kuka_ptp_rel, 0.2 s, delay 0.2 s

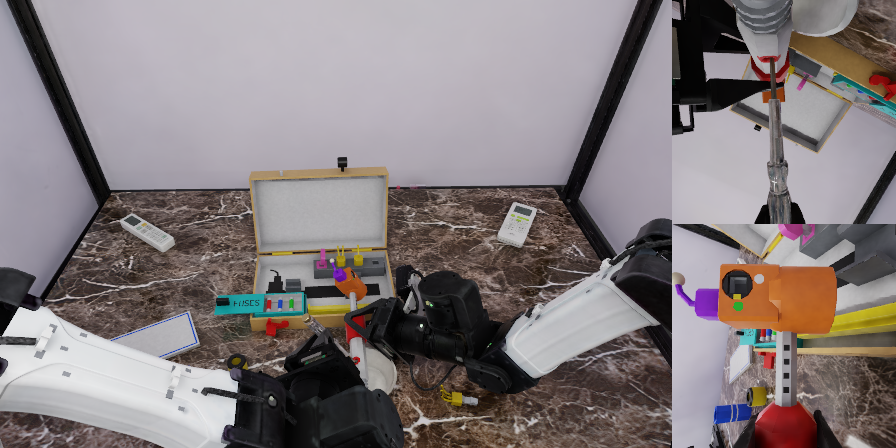R joints 54 106 39 43 -6 66, 282 -29 74, 50 77 -40, 9 -50 -86, 30. L joints -85 107 67 -15 -74 96, 194 22 155, 97 -8 -24, -5 87 -49, 13. Camera -169 -1 663, 76 0 -65, 0 -100 -1

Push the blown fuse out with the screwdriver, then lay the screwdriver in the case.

R: GRIP(17.4)
L: PTP_REL {A1 0.04, A2 0.04, A3 -0.05, A4 0.24, A5 0.03, A6 0.13}
L: GRIP(0.0)
